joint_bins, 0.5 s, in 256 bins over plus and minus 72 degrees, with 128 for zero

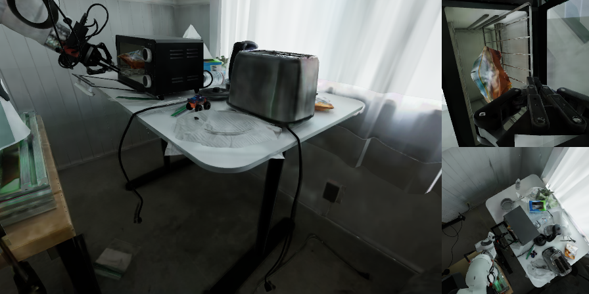R joints 1 10 53 -155 -112 125 68, 359 290 93, 83 -3 -56, -56 2 -83, 5. Camera 114 -646 243, 57 67 -48, 77 -63 3

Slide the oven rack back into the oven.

125 134 123 135 121 129 123 1
